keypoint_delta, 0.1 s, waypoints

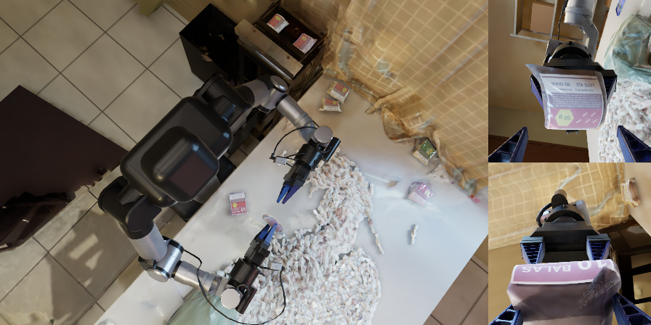R 105 1158 7, 59 -2 81, -15 98 13, 65. L 135 1148 93, -59 1 -80, -16 98 13, 69. Camera 1411, 0 98 20, 100 0 0

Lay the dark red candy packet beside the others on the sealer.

R503499502493538505506458494 L500501496499496501497504503
